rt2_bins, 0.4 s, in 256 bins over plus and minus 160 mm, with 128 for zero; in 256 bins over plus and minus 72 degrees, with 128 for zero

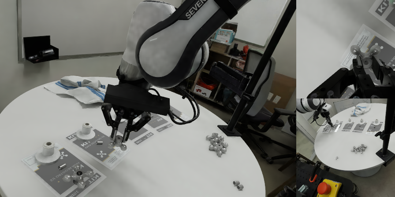R 632 84 70, 2 3 -100, 80 60 3, 23. Camera 380 460 403, 43 -81 -41, -80 -55 25

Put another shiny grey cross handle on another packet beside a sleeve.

0 128 127 120 128 128 127 255
